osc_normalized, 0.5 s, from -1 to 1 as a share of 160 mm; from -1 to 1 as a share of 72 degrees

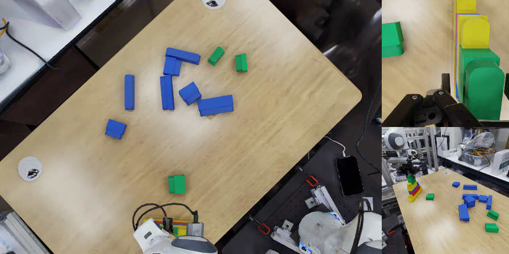R 387 349 187, -2 0 -100, -66 75 1, 56. Camera 520 119 1339, 5 -5 -100, -71 -70 0

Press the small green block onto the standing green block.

[-0.051, -0.051, 0.448, 0.000, 0.000, 0.000, -0.81]
